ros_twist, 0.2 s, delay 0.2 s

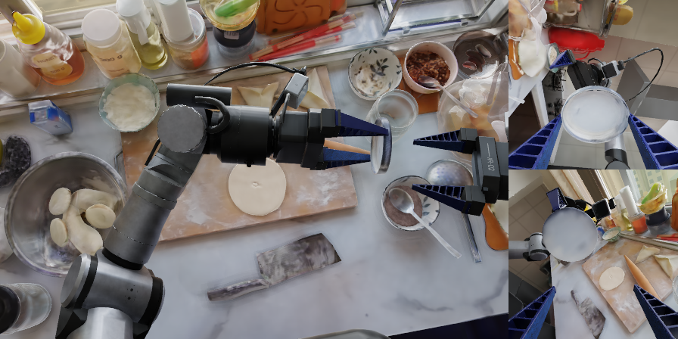R 333 -281 272, 35 92 -17, 76 -39 -52, 103. L 363 -202 323, -20 -98 0, 17 -4 98, 85. Camera 201 8 1013, 22 -4 -97, -18 -98 0

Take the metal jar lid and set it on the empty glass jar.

right_twist: {linear: {x: -0.001, y: 0.054, z: 0.037}, angular: {x: 0.25, y: 0.01, z: 0.22}}
right_gripper: {position: 0.103}
left_twist: {linear: {x: 0.000, y: 0.000, z: 0.000}, angular: {x: 0.00, y: 0.00, z: 0.00}}
left_gripper: {position: 0.044}
